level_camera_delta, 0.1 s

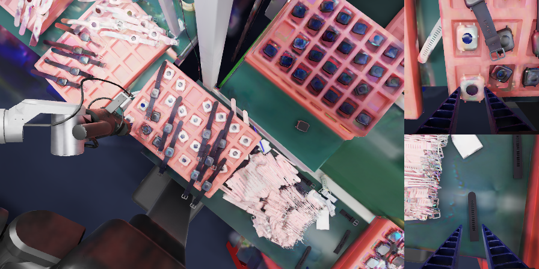R 449 726 -593, 19 93 32, 87 -1 -50, 35. L -295 707 28, 12 98 13, 78 -1 -62, 39. Camera 801, -1 100 -4, 100 1 0

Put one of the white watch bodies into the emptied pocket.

R503525498500501500499 L491519500501501502488
